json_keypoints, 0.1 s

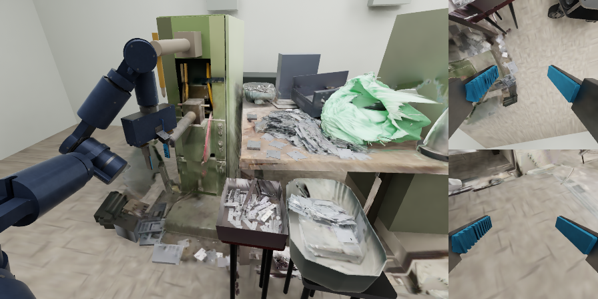R 638 -432 -474, 74 -4 -68, -3 -100 2, 92. L 499 528 98, -1 0 -100, -100 -8 1, 71. Base. Head 34 28. Camera 130 37 442, 73 49 -48, 54 -84 -1
{"right": {"points": [549.8, -427.0, -392.9, 639.9, -375.6, -475.2, 636.2, -487.4, -473.0]}, "left": {"points": [499.7, 528.9, 217.6, 453.5, 524.9, 98.1, 543.8, 532.0, 97.2]}, "base": [0.0, 0.0, 0.000], "head": [0.593, 0.487]}

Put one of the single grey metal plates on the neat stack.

{"right": {"points": [549.7, -426.8, -393.0, 640.0, -376.1, -475.2, 636.1, -486.9, -472.9]}, "left": {"points": [499.8, 528.9, 217.5, 454.1, 525.0, 98.0, 543.2, 532.0, 97.1]}, "base": [10.0, 1.2, -0.019]}
